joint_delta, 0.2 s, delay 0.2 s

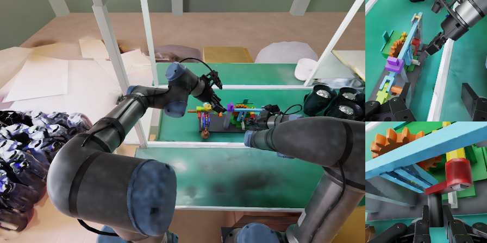R joints -101 -115 -121 0 120 8, 597 -355 99, 58 40 -71, -2 -87 -50, 19. L joints -99 -97 -102 -50 50 57, 527 -161 314, 16 -69 -71, -97 -24 1, 64. Camera -85 -1 914, 65 2 -76, 3 -100 -1

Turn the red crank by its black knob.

R495549516434503495481
